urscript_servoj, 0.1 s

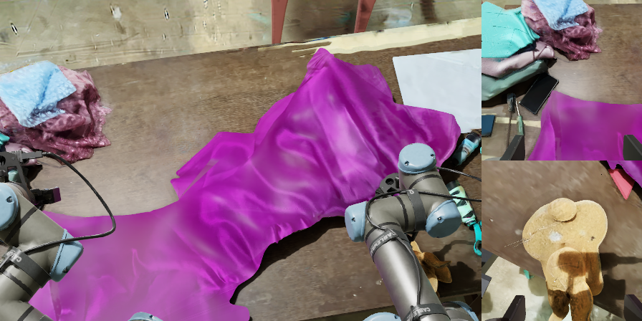R joints -89 -65 -135 -85 82 -29, 224 -471 148, -23 -13 -96, 52 -86 0, 87. L joints -46 -53 -109 -85 72 41, 372 365 445, 50 3 -87, -1 -100 -3, 87. Camera -308 68 1720, 47 -10 -88, -20 -98 0
servoj([-1.5590, -1.1432, -2.3533, -1.4753, 1.4386, -0.5139]) # right
rq_move(0) # right
servoj([-0.7965, -0.9245, -1.9024, -1.4899, 1.2595, 0.7236]) # left
rq_move(1) # left

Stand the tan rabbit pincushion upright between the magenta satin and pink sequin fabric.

servoj([-1.5608, -1.1549, -2.3917, -1.4254, 1.4373, -0.5159]) # right
